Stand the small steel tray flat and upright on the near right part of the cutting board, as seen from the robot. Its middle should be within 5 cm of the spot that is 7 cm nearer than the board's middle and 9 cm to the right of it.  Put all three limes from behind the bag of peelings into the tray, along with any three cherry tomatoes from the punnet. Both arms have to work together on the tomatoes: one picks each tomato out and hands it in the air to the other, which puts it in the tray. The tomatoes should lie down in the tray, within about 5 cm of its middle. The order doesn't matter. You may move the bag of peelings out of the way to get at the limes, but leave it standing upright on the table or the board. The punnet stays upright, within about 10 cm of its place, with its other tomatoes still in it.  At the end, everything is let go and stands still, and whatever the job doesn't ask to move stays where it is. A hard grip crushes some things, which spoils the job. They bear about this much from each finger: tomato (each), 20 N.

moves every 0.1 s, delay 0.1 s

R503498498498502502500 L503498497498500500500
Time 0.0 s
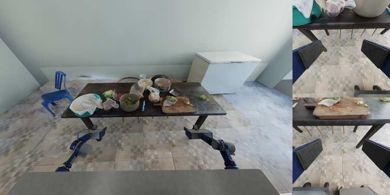C541 R596689366499567574600500502086e601638237 L400689366498567574600501502086e399638236 E500541

R504497495497503504500 L506497493497500500500
R512493492494506507500 L512493485493501500500
R517491488491508510500 L517491479489502500500
R526487485488512514500 L525487471485502500500
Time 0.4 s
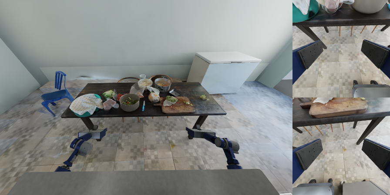C541 R602687363499574567599509492086e603638240 L405687360498575566600501501086e401638238 E500541

R532485481485515518500 L530484465483502501500
R538481478482517521500 L536481459480502500500
R542478476480519523500 L539478455477502500500
R540479478482518521500 L537479458479503500500
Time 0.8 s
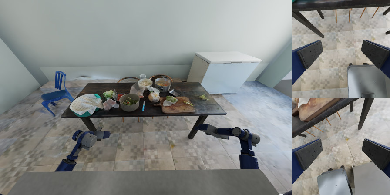C541 R617681355491586549590529466086e609636250 L418681345500590544600501498086e406638244 E500541

R536481481484516518500 L534481463481502500500
R528486484486512515500 L527485470485502500500
R523488488489510512500 L522487477488502500500
R515492492493507508500 L514492484492501500500
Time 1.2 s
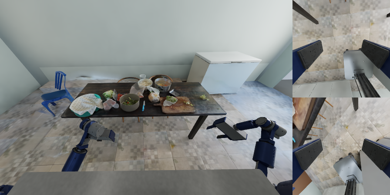C541 R631674347477592532570538440086e620630263 L431674331501598520600501494086e417636256 E500541

R509495495496504505500 L508495490495500500500
R503499497498501502500 L503498495
hold
R498501500
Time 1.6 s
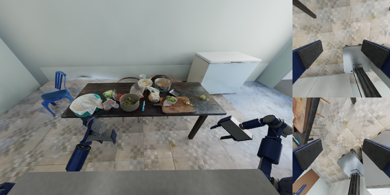C541 R635672345473592528564539434086e623627266 L434672327500599514600500494086e421634259 E500541

R498501500
R498501500
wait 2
B505501500
B510501499
B514502500
B518502500
B519503500
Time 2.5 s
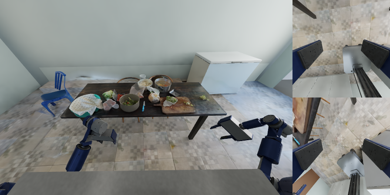C541 R635672346473592528564539434086e623627268 L434672328500599514600500494086e421634260 E500541

B519503500
B519503500
B519503500
B519503500
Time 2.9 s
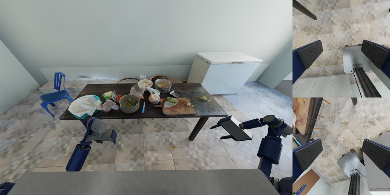C540 R633674346473592528564539434086e621629267 L432674328500599514600500494086e419637259 E500541

B519503501
B519503501
B519503500
B519503500
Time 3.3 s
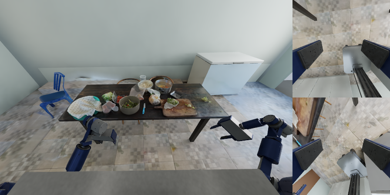C540 R638675345473592529564539434086e626631266 L437675328500599514600500494086e424638259 E500541

B520503500
B520503500
B520503500
B519503501
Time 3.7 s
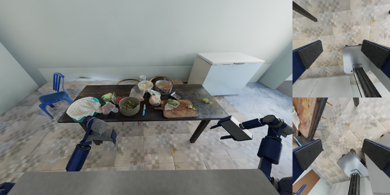C541 R633669345473592529563539433086e621624266 L432669329501599514600500493086e418632261 E500541

B519503501
B519503500
B519503500
B519503501
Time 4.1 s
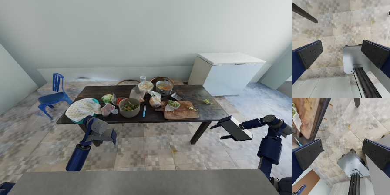C541 R631671347473592528564539434086e619626268 L430671328500599514600500494086e417633260 E500541

B519503501
B519503500
B519503500
B519503500
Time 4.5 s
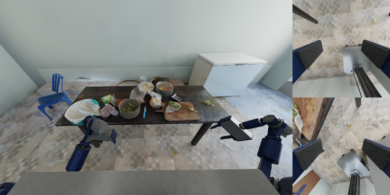C540 R636669343473592528564539434086e624624264 L435669325500599514600500494086e422632257 E500541

B519503501
B519503500
B519503500
B520503500
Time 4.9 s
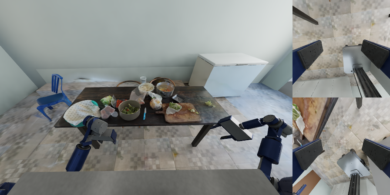C541 R636667347473592528565539435086e625623268 L435667326500599514600500496086e423630257 E500541

B520503501
B520504501
B519504500
B519503500
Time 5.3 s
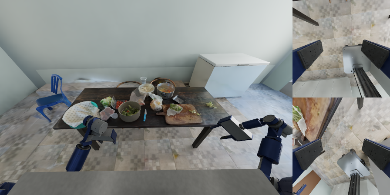C541 R634671341474592529563539433086e622627262 L433671326501599514600500492086e419634258 E500541

B519503500
B519503501
B519503501
B519503500
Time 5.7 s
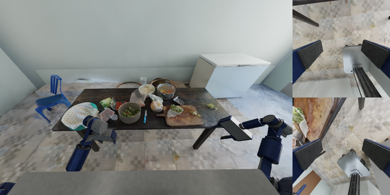C541 R638673347473592528564539434086e626628269 L437673329500599514600500494086e424635261 E500541

B519503500
B519503501
B519503500
B519503500
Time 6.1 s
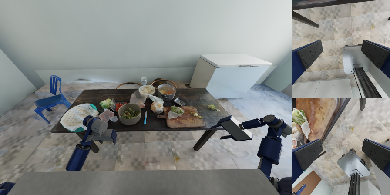C540 R638669347473592529564539434086e626624268 L437669330501599514600500494086e423631262 E500541

B519503501
B520503500
B520503500
B520503501
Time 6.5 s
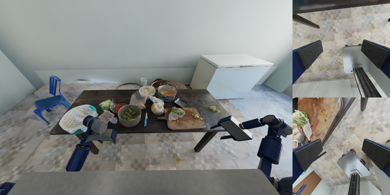C540 R636669348473592528564539434086e624625269 L435669330500599514600500494086e422632262 E500541

B519503501
B519503500
B519503500
B519503500
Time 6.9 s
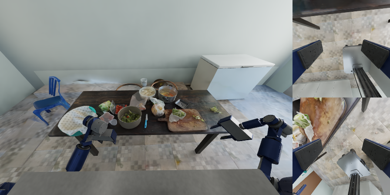C540 R637670343473592529564539434086e624625264 L436670326501599514600500493086e422632258 E500541

B519503501
B519503501
B519503500
B519503500
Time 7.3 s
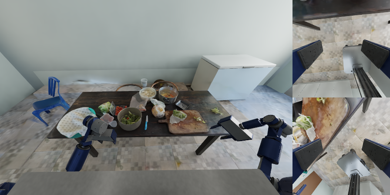C540 R634670345473592529564539434086e622625266 L433670328501599514600500493086e419633260 E500541

B519503501
B519503500
B519503500
B520503501
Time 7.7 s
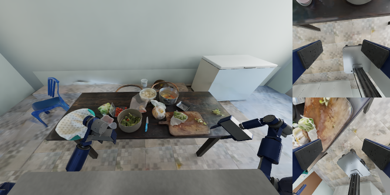C541 R634670344473592529563539433086e621625265 L433670328501599514600500493086e419632259 E500541

B520503500
B520503500
B519503501
B519503500
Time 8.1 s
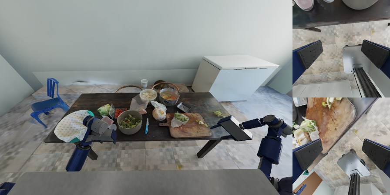C541 R635672346473592528564539434086e623628267 L434672328500599514600500494086e420635260 E500541

B519503500
B519503501
B519503501
B519503500
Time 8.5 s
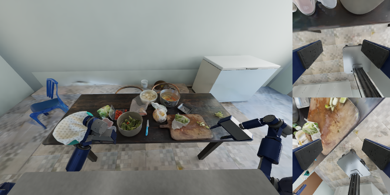C540 R638672345473592528564539434086e626627266 L437672327500599514600500494086e423634258 E500541

B519503500
B519504500
B519504500
B519503501
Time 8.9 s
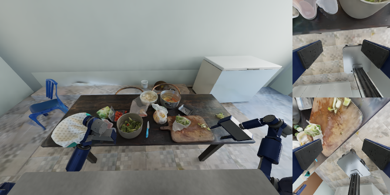C540 R633671347473592528564539434086e621626268 L432671329500599514600500494086e419634260 E500541

B519503501
B520503500
B520503500
B520503501
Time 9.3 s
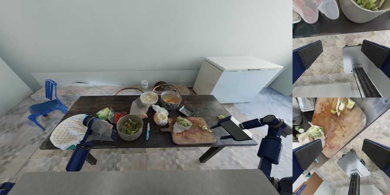C540 R636669349473592528564539434086e624624270 L435669330500599514600500494086e422631262 E500541

B519503501
B519503500
B519503500
B519503500
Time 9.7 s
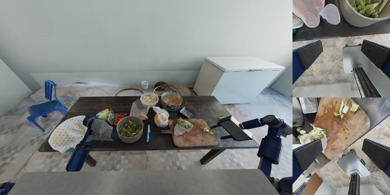C541 R632670343474592529563539433086e619626264 L431671328501599514600500492086e417633260 E500541

B519503501
B519503500
B519503500
B519503501
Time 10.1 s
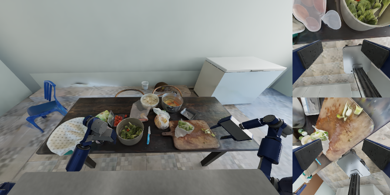C540 R633672345473592529563539433086e621627266 L432672329501599514600500493086e418634261 E500541

B519503501
B519503500
B520503500
B520503500
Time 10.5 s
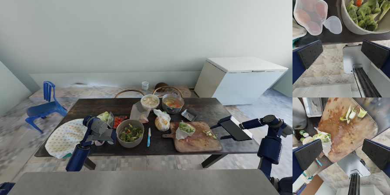C540 R637671347473592528564539434086e626626268 L436671328500599514600500495086e423634260 E500541

B520503500
B519503501
B519503501
B519503500
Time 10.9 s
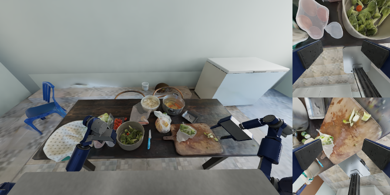C541 R635672345473592529563539433086e622628266 L434673330501599514600500493086e420635262 E500541

B519503500
B519503500
B519503500
B519503501
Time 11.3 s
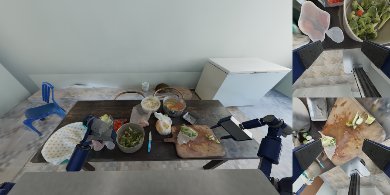C540 R635669343473592529563539433086e623625264 L434670327501599514600500493086e420632258 E500541

B519503501
B519503500
B519503500
B519503501
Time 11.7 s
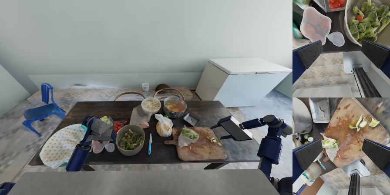C540 R634671345473592528564539434086e623626266 L434671327500599514600500494086e420633259 E500541

B520503501
B520503500
B520503500
B519503500
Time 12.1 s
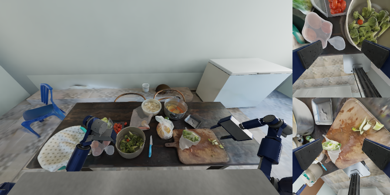C539 R634667348473592528564539434086e622622269 L433667330500599514600500494086e420630262 E500541

B519503500
B519503501
B519503501
B519504500
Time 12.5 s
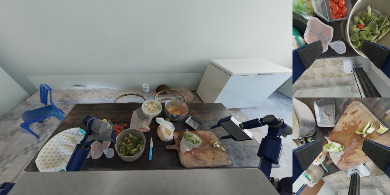C541 R634670345473592528564539434086e622626266 L433671327500599514600500494086e420633259 E500541

B519504500
B519503501
B519503500
B519503500
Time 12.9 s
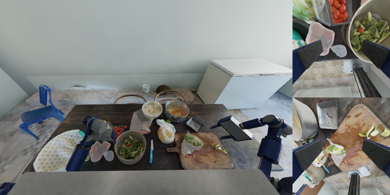C540 R635669349473592528564539434086e623625270 L434669331500599514600500494086e420632263 E500541

B519503501
B519503501
B520503500
B520503500
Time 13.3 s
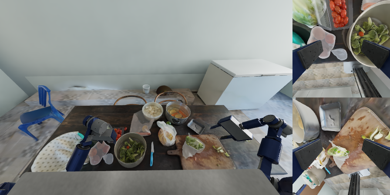C541 R635671346473592529564539434086e623626267 L434671329500599514600500494086e420634260 E500541

B520503500
B519503500
B519503501
B519503501
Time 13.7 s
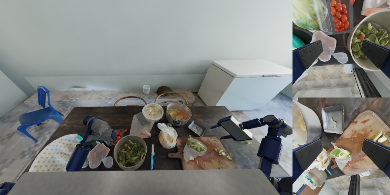C540 R630668348473592528564539434086e619624270 L429669330500599514600500494086e416631261 E500541

B519503500
B519503500
B519503500
B519503500
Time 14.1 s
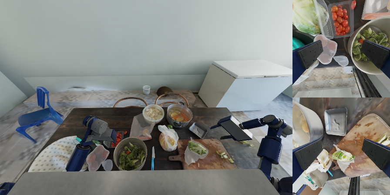C539 R635671349473592528565539434086e623626270 L434671330500599514600500495086e421634261 E500541

B519503501
B519503501
B519503500
B520503500
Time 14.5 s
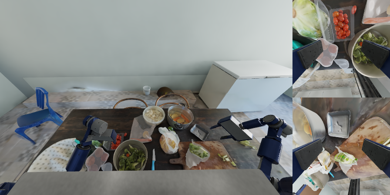C540 R633669349473592528565539435086e622625270 L432669330500599514600500495086e419632261 E500541

B520503500
B520503500
B519503501
B514503501
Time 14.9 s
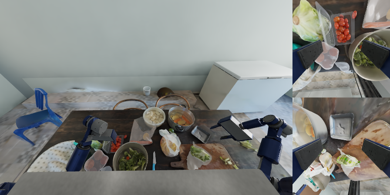C541 R636670345473592528565539435086e625626265 L435670325500599514600500495086e423633256 E500541

B509502500
hold
hold
hold
